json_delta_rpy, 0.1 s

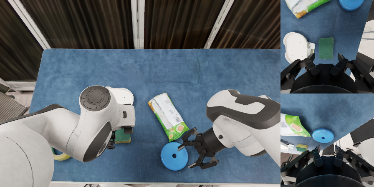R 275 -173 78, -35 59 -73, -85 -53 -3, 56. L 359 97 79, 0 1 -100, -100 -9 0, 85. Camera 184 -13 848, 39 1 -92, 3 -100 0

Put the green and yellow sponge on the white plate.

{"right": {"position": {"x": -0.3, "y": 0.0, "z": 0.2}, "rotation": {"roll": 0.1, "pitch": 0.0, "yaw": 0.1}}, "left": {"position": {"x": 0.5, "y": -1.8, "z": -0.8}}}
